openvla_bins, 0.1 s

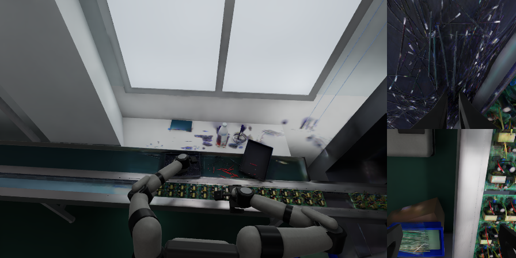R 205 379 1036, -2 64 77, 4 -77 64, 89. L -83 272 1261, -1 65 76, 40 70 -59, 11. Camera 1161, 1 -65 -76

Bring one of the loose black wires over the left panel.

128 128 128 128 128 128 253 128 128 128 128 128 128 0
